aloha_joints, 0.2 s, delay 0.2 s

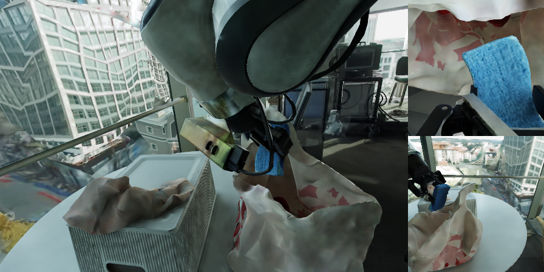R joints 35 -2 -6 -130 -39 105 144, 451 81 275, 5 -65 -76, 99 -7 12, 64. Camera 168 424 470, 80 -50 -34, -56 -82 -11
[0.610, -0.026, -0.104, -2.266, -0.676, 1.831, 2.508, 0.72]

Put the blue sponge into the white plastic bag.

[0.595, -0.050, -0.118, -2.466, -0.678, 2.011, 2.509, 0.29]
